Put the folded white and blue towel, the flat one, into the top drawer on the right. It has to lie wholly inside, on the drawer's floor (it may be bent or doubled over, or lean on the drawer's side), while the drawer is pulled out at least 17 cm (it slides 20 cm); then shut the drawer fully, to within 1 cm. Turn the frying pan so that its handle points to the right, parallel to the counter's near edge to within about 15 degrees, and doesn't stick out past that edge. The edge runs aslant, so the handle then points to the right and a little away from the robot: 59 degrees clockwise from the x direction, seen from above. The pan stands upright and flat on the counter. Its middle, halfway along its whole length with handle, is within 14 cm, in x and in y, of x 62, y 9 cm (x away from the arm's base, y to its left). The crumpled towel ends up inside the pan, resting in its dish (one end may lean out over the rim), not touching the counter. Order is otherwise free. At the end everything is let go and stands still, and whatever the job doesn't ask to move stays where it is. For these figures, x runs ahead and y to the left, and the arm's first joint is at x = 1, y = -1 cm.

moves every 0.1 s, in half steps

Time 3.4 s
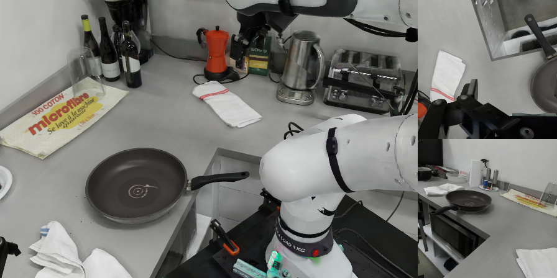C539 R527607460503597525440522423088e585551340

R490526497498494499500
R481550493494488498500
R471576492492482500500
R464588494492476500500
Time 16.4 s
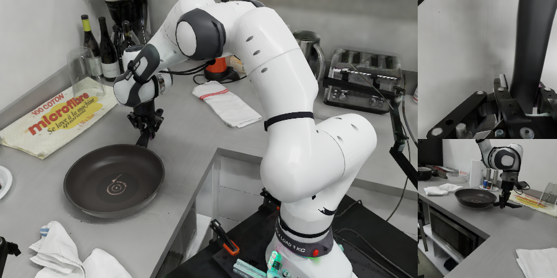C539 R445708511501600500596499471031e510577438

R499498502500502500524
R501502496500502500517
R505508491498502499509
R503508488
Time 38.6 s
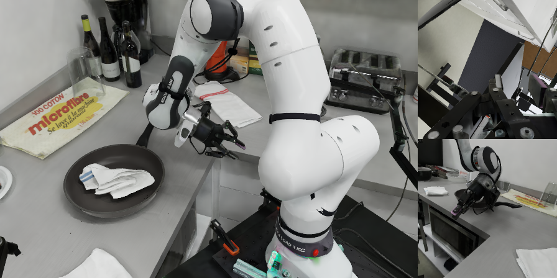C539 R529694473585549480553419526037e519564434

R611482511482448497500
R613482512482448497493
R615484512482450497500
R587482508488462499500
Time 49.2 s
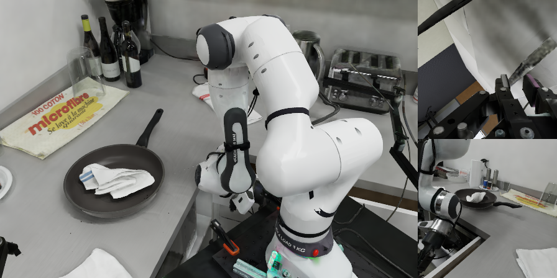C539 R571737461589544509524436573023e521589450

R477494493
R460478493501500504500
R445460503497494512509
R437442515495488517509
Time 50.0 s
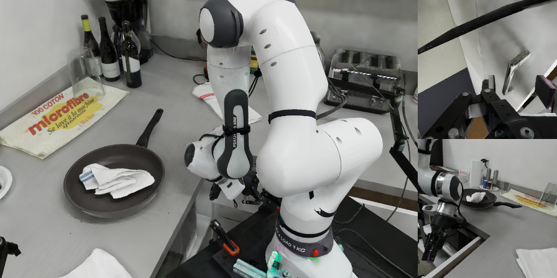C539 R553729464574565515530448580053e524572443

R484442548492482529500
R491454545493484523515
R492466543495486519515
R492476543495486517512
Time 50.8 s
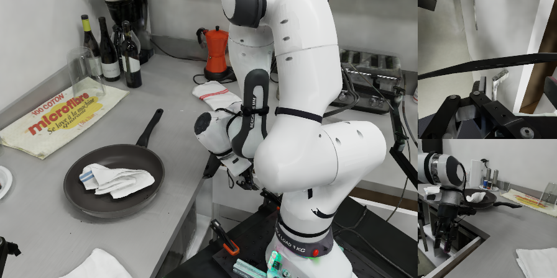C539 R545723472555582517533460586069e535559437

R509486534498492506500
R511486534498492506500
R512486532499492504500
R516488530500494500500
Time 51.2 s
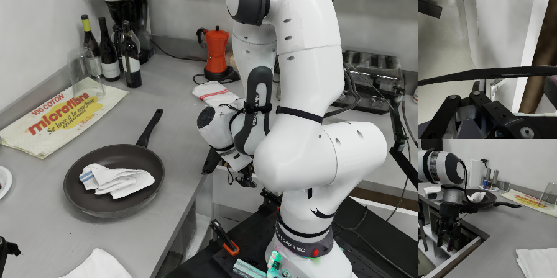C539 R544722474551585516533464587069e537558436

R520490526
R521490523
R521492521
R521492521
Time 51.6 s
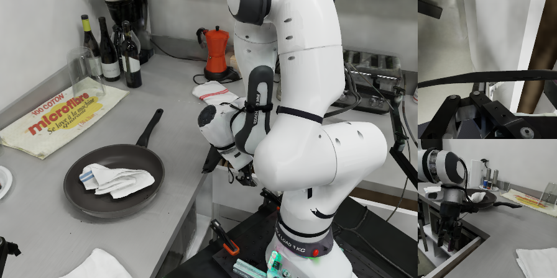C539 R544721475550585517532464588069e538558436

R519492520
R514494516
R507496510
R502498507
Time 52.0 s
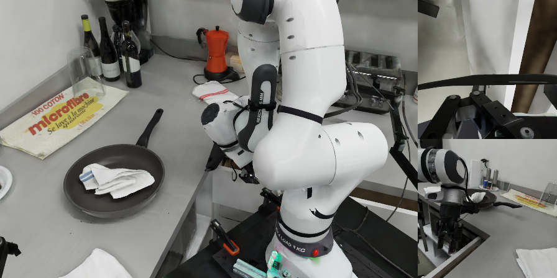C539 R546721477550585517531463588069e539557436

hold
hold
hold
hold
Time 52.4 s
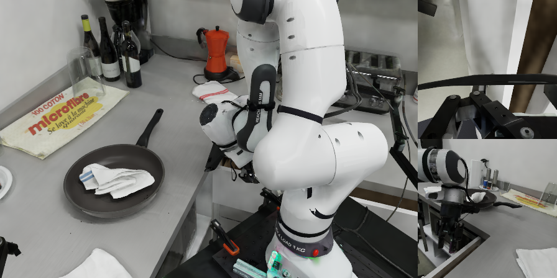C539 R546720477551584518530463588069e539557436

hold
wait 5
R505520518
R510538536
R512566539
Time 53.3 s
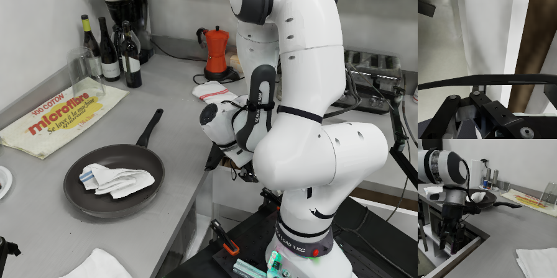C539 R546722480552584518530462587069e539559438

R512588532
R506596514
R499596502
R492572485
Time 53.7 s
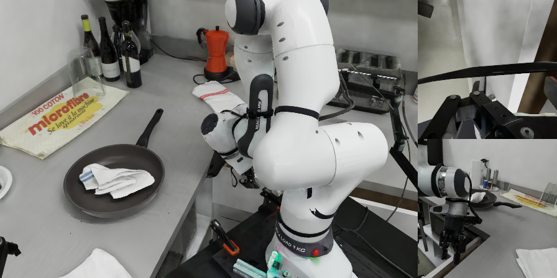C539 R548733481553583518530462588069e537568445

R486546475
R479524465
R475510456
R468504437
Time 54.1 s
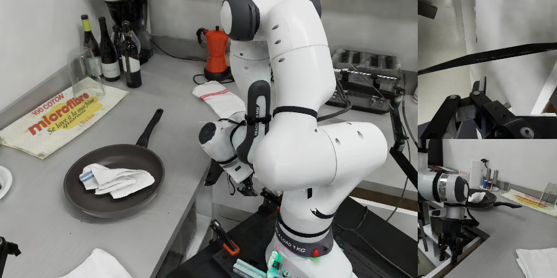C539 R546737478553583518530462588069e535572447

R464500415
R466500415
R460500399
R455500387496500505500
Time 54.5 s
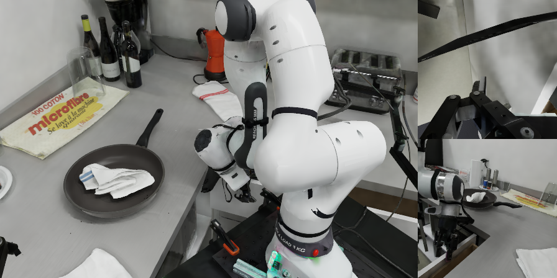C539 R543737470553582519530461587070e531571446

R460500406496498505500
R464500415496498505500
R468500424498500506500
R476498439
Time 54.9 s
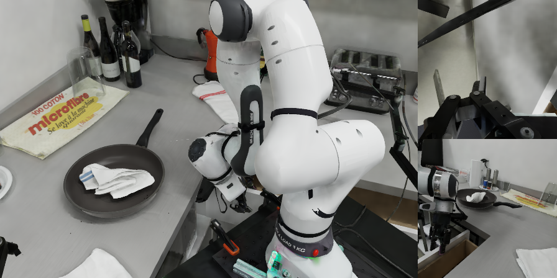C539 R539738460553583518530462587069e528571444

R480496446
R482484453
R481472457
R476448460
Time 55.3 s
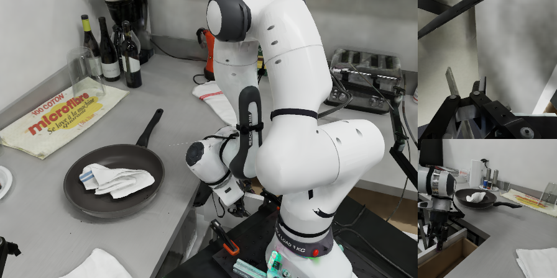C539 R537737456552583518530462588069e527569443

R474426461
R465390461499506504500
R459362461499510504500
R455342466498522506488
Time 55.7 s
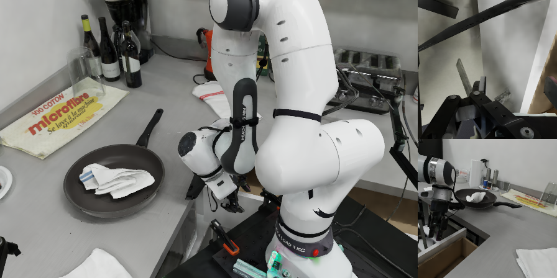C539 R531726452551584515535463586068e529560434

R459334476500532508488
R467336484499540510478
R474344490501544511487
R486370492499538510487
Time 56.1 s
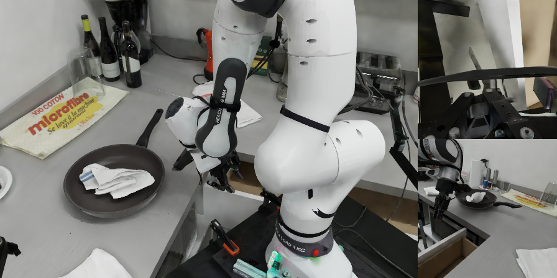C539 R523705450550587504554466577046e534545417

R490396491500532508500
R499434489500518506500
R505464489501510504500
R507484490
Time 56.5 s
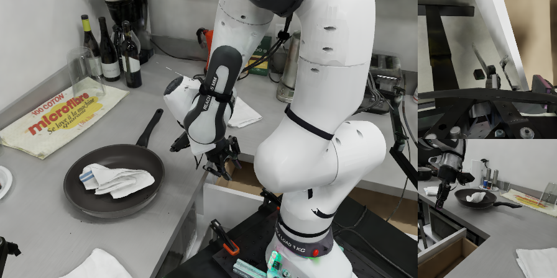C539 R521695450548588500562466570044e538539406

R507492490
R504494493
R502492494
R501492496
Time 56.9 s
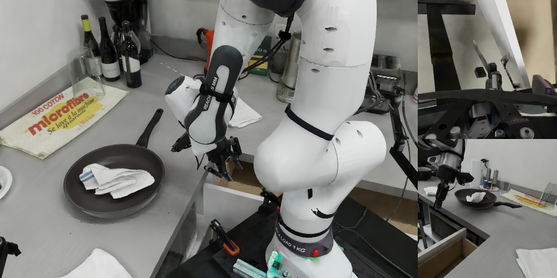C539 R522695449548588498563467570044e539539406

R501492498
R501496498
hold
hold
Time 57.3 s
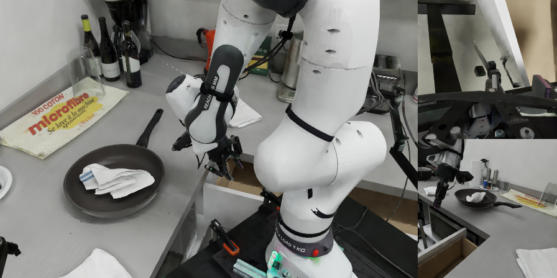C539 R522694449547588499563467570044e539538404

hold
R498502501
R498502501
R498502501
R498502501
R498502501
R498502501
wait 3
R498502499e499502504
R490504497501504502500e496502505
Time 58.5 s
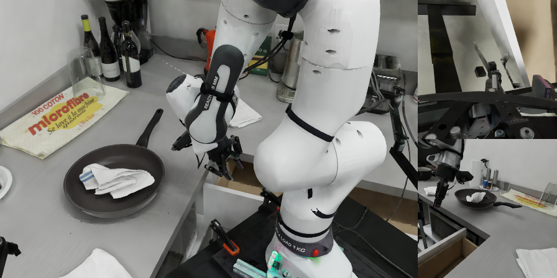C539 R522694449547588499564467570044e539538404

R481506493503510503500e495502505
R469508485505518505500e492504506
R456510479509526507500e490504507
R444514471510534509500e485506508
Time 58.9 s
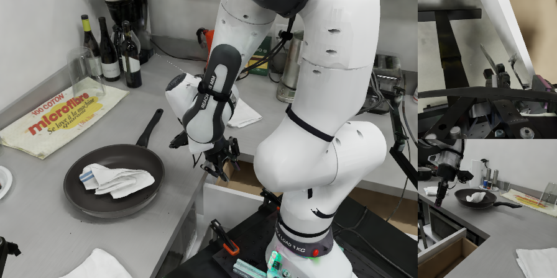C539 R518694448543590497571469564044e539538404

R431516466514542510500e483506510
R422518461514548510500e478508512
R415520457513554512500e475510514
R405520452513560512500e475512516
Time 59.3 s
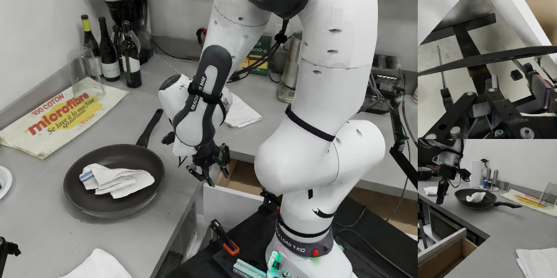C539 R508696442535593494585471543044e537538403

R400520449513566512500e472512517
R395520445511572512500e470514518
R392520440511578512500e468514518
R389518437509582511500e466514517
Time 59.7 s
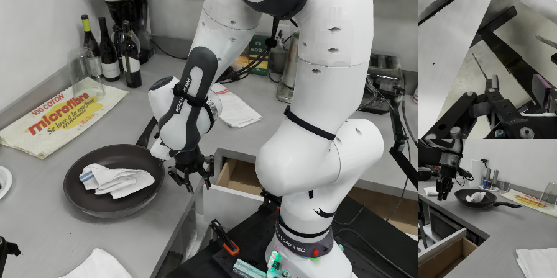C539 R493697434524596489597477508044e534539404

R388518433506584508500e465516515
R387516430504588507500e463516514
R388514426502590507500e461516514
R390514425501592504500e461516512
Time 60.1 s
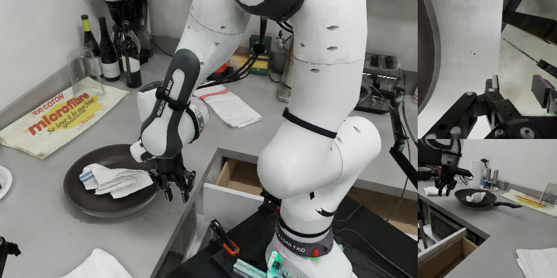C539 R477698425512598484592483465044e530540404

R393512422497594503500e462516510
R396510420496596501500e460518509
R400510421492596500500e460518507
R406510421490596497500e459518505
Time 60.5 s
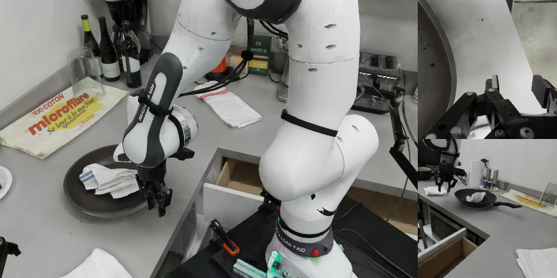C539 R463698414500598479565484426044e526542403

R410510420489594495500e459518505
R417508420487592494500e460518503
R423508422486590492500e460518501
R428508423484588491500e462518502
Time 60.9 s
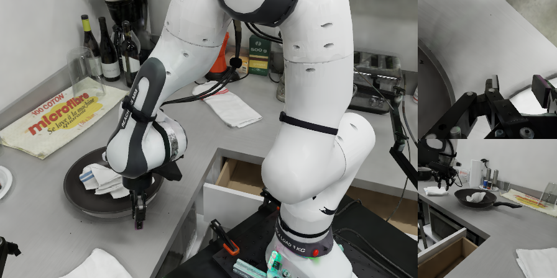C539 R452698405491597476525479405044e522543403

R436508426484586491500e463518500
R441510429482582491500e463518500
R449510431482576489500e465518498
R452510434482570489500e465518498
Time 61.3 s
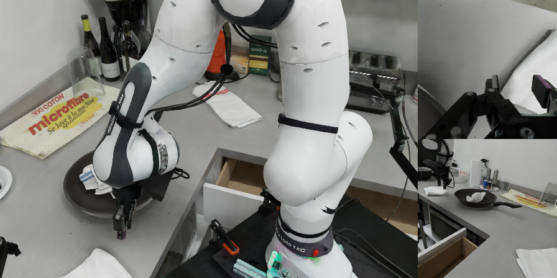C539 R445698397484595475485472405044e519544401

R457510438484566489500e467516499
R463510440484560489500e470516498
R468510443484552489500e471516498
R473510449486546490500e473514499
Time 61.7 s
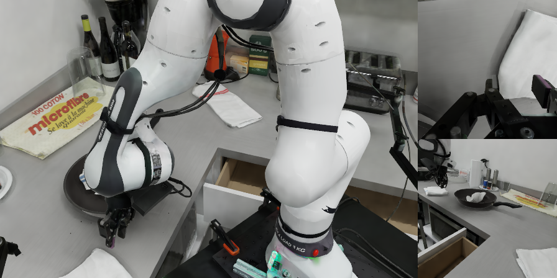C539 R441698391481595474457468415044e516545400

R475510456488538492500e475514499
R480510461490530493500e477512500
R483510466491520495500e481512501
R485508471493514496500e482510503
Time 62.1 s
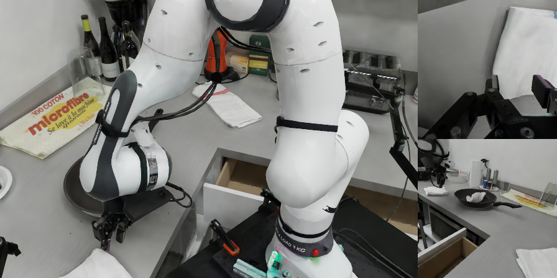C539 R440698388479594474446467423044e515545400

R487508473495508496500
R488508476495506496500
R488508476497504497500
R488508476
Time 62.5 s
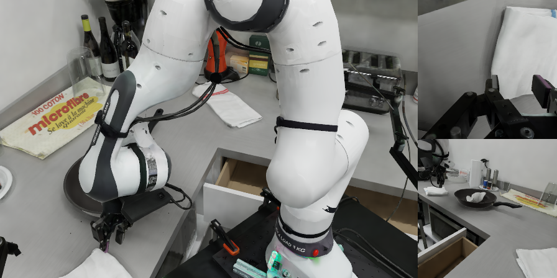C539 R439699387479594474443466425044e515546400

R490508478
R493506488
R497506497
R501504504
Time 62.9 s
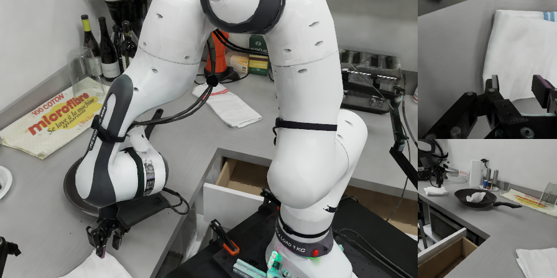C539 R438699384479594473443466426044e513547400

R502502507
R502500507
hold
hold
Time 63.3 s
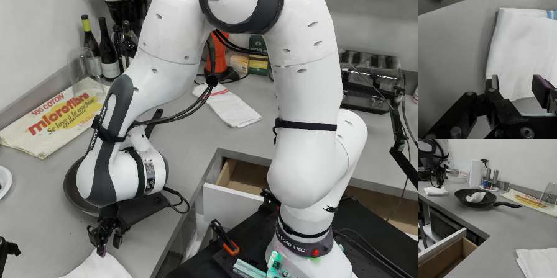C539 R438700385480594473443466425044e512547400

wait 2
R505520497
R507542496
R507542496
R508552494
R504550493
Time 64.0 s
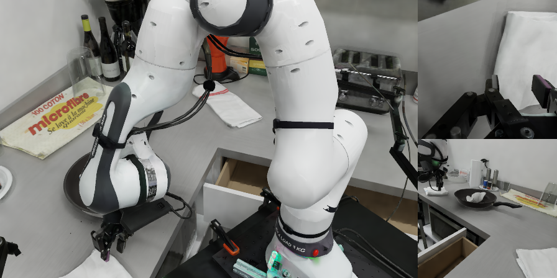C539 R440705385480595474442467425044e509550403

R500540494
R497536495
R495530496
R495526496
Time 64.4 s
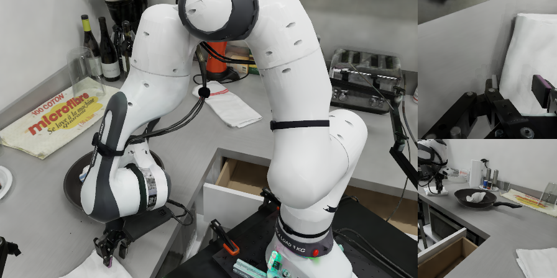C539 R440711385481595474442468425044e505555407

R494520498
R494518498
R496518499
R496518499
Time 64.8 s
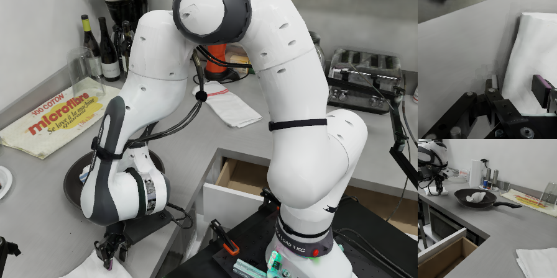C539 R440713385481595474442468425044e503557409

R496514499
R496512499
R496508499
R496506499
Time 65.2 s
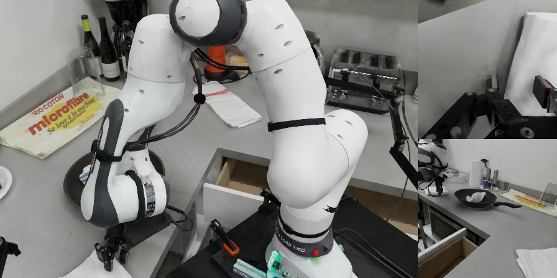C539 R440715385481595474442468426044e502559410

R498504499
R498502499497498503460
R498502499497498503460
R498502499497498503460
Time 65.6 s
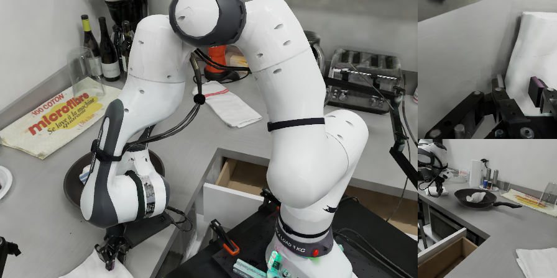C539 R440715385480594474442467425028e502560411

R500502500498500501467
R502504499498500501477
R503504497500500500486
R502502494500500500490
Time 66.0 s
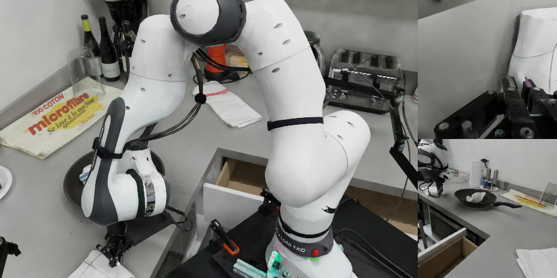C539 R440716385479594473443466426010e502560413

R501502496500500500490
R501502496500500500490
hold
hold
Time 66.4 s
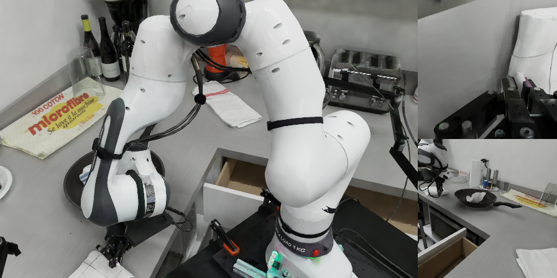C539 R439716385479594473443466425010e502561413

hold
hold
hold
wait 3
R504470495
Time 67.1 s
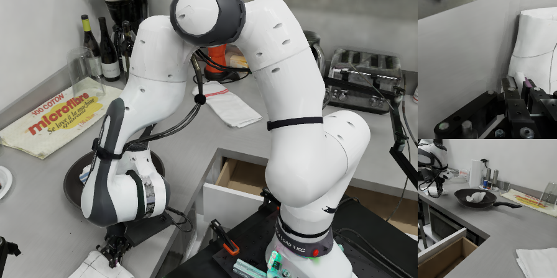C539 R439716385479594473443466426010e502560413

R505440491
R506394487
R508352486
R512320493
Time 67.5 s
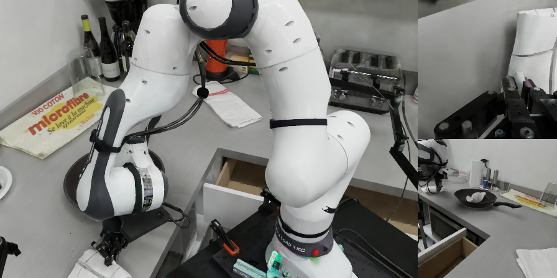C539 R438707382478593470444463426009e507554407

R518350501
R527348506507502496490
R536348519505504495490
R537336529505504495490
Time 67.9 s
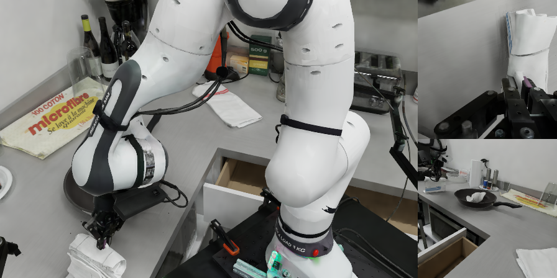C539 R438687381478593470444463426009e523540392

R542330558507504496490
R541370553507504496490
R549376568507504496490
R561404571509502492490
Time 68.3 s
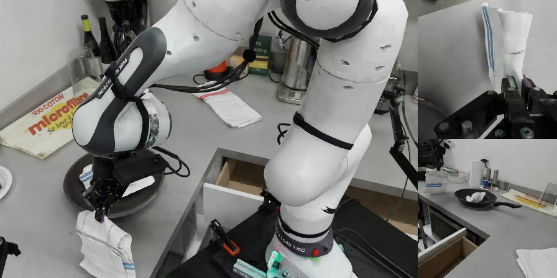C539 R440669388478593470445463425009e539535378

R569418578509500490490
R574428582510500488490
R563446562509500490490
R570460560509498490490
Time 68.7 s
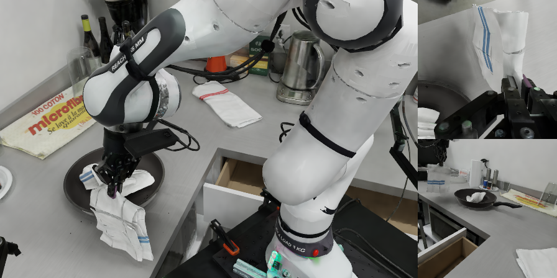C539 R446661398481594472444466425009e546534372

R578470562512496489490
R588474571512494489490
R575476559509496490490
R577478557509496490490
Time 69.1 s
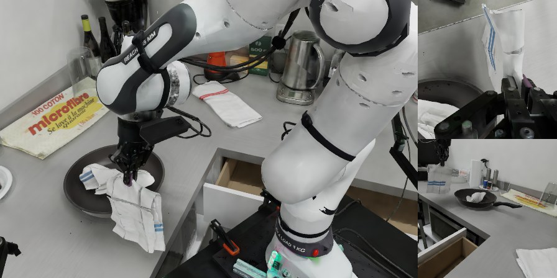C539 R454660406485595475445470422009e549534370

R583482559510494488490
R592486566512494487490
R576486553510496488490
R578486555510496488490
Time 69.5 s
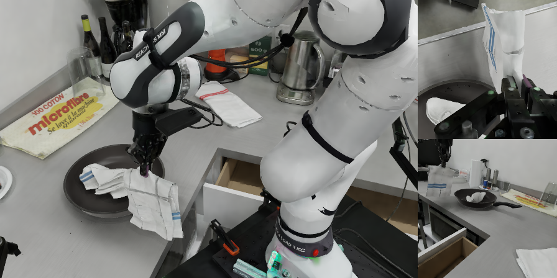C539 R463661415489597477446475420009e550534369

R581486558510494488490
R592488566512494487490
R578486554510496488490
R580486554510496488490
